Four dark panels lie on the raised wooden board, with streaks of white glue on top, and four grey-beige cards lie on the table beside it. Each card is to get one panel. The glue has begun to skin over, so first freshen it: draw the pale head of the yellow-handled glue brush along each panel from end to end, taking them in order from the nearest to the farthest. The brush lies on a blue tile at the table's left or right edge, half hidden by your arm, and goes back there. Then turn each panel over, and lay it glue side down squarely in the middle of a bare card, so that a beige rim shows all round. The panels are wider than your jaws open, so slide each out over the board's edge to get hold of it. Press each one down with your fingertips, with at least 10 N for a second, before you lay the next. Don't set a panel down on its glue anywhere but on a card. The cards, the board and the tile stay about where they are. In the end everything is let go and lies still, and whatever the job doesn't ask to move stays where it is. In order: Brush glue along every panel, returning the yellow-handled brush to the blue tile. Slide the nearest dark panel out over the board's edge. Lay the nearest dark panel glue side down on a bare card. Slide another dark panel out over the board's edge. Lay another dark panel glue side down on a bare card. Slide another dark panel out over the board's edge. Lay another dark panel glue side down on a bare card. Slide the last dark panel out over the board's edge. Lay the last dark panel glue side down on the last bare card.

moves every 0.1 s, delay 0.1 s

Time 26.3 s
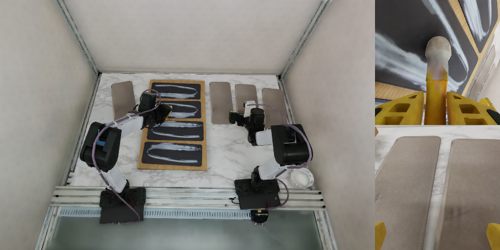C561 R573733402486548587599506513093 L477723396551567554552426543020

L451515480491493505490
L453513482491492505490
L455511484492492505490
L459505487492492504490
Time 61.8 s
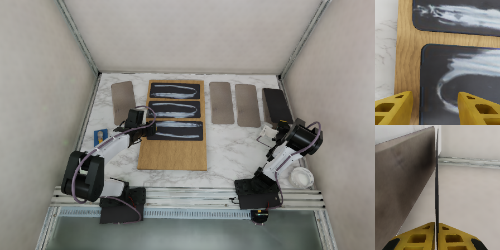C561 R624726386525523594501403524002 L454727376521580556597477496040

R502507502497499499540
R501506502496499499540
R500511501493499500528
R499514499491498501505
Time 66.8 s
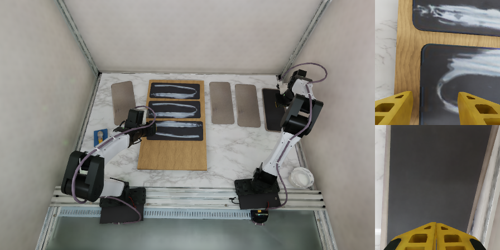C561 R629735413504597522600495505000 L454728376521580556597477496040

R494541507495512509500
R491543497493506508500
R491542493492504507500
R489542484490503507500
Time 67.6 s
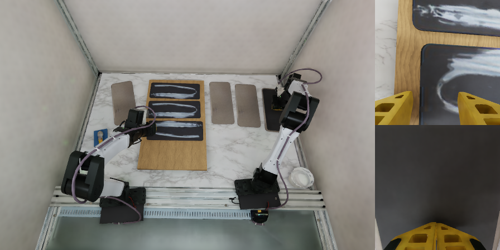C561 R627745413501599515600501493000 L454728376521580556597477496040

R473575430467502513500
R471580425464503514500
R468584420462503515500
R468584421462502515500
R468584421462502515500
R468584421462502515500
R468584421462502515500
R468584421462503515500
R468583421462502515500
R469582422463502515500
R469581424464502514500
R471576431467502514500
R474570438470502513500
R479556454478502511500
R483543469485502509500
R488526483492502507500
R493507498500502505500
R490490504505503506500
R486473509511505507500
R470460503517507513532
R455452496521509518532
R437458484523510525521
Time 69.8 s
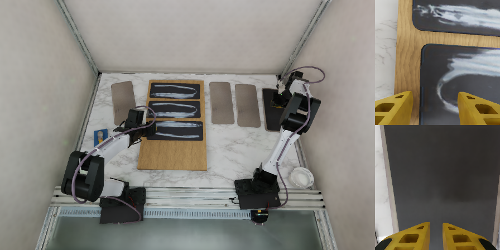C561 R624737414497597525599506489021 L454728376521580556597477496040

R427467480524510531500
R420479475523508536500
R418482474522506539500
R417484475520503541500
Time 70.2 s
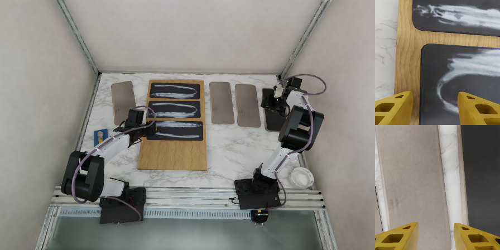C561 R602727404478586545593532485032 L454728376521580556597477496040

R417482474518500542500
R417482473515496543500
R418483470512493543500
R420484469509490542500
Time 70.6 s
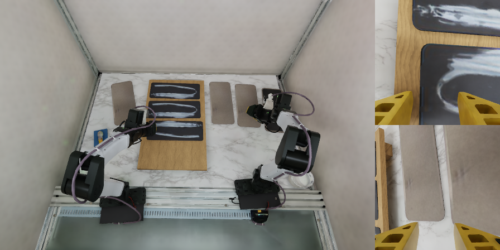C561 R576724392450566557575565491032 L454728376521580556597477496040

R422485468507487541500
R426487467505485538500
R430489466504483535500
R439493469503483530500
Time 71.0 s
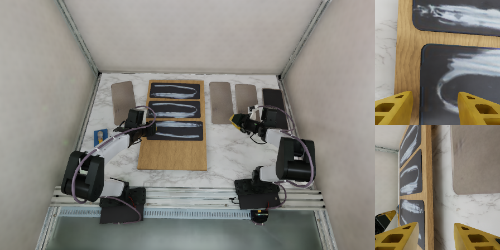C561 R551724381425542551548588500032 L454728376521580556597477496040

R447498472501484525500
R461504479501489518500
R470507484502493513500
R480509490503497508500
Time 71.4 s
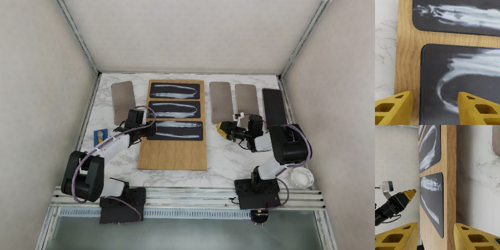C561 R535728373411527538529596501032 L454728376521580556597477496040

R486512493502499505500
R491510497503501503500
R494510499503501502500
R496508500
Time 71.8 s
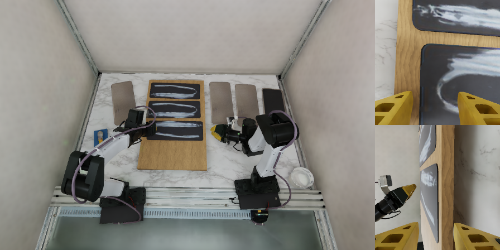C561 R529733371409523535525597501032 L454728376521580556597477496040

R498505500501501501500
hold
hold
hold
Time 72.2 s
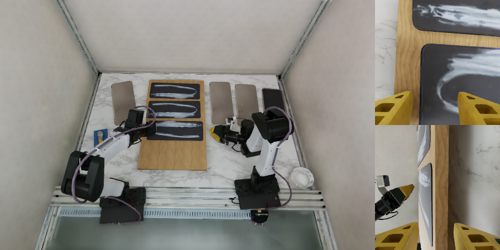C561 R528735371409523535525597502032 L454728376521580556597477496040

hold
hold
R501502499
R501502498
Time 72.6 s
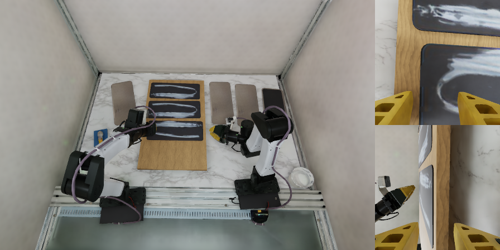C561 R528734372409522536524597502032 L454728376521580556597477496040

R501502498
R501502498
R501502498
R501502498
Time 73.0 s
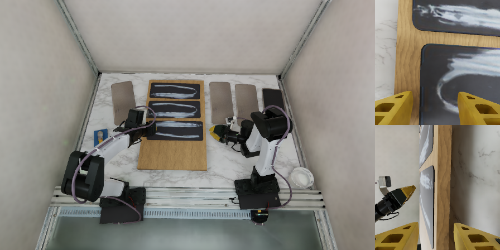C561 R528734372409521536524597503032 L454728376521580556597477496040

R501502498
R501502498
R501502498
R501502498 L499500500501500499500
L499502499
L498505498502500499500
L498509496503500498500
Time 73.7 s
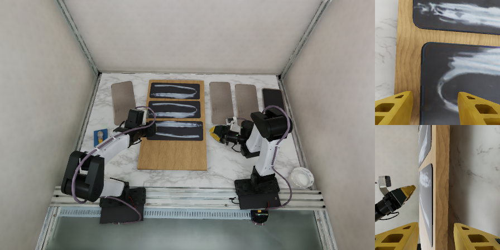C561 R528735371409522536524597502032 L454728375521580556597478496040

L498510496504500498500
L499510496504500498500
L498516492500500499500
L499517491498499500500
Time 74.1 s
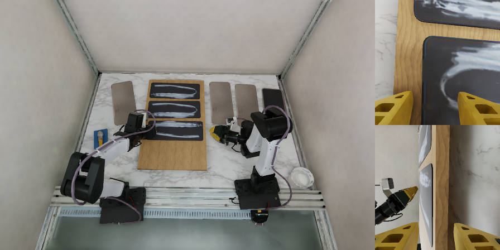C561 R528735371409522536524597502032 L454730374522578559597477495040

L500518490496498501500
L504515491495498501500
L508512493495497501500
L512512493495498500500
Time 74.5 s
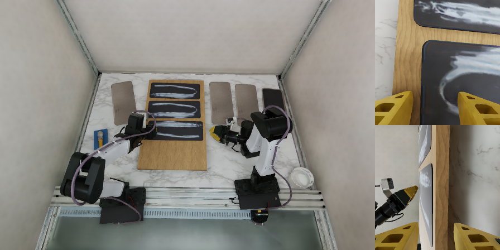C561 R528735371409522536524597502032 L454730375520576562597477496040

L515512493494499500500
L517511494494499499500
L519511494493499499500
L519511493493500499500
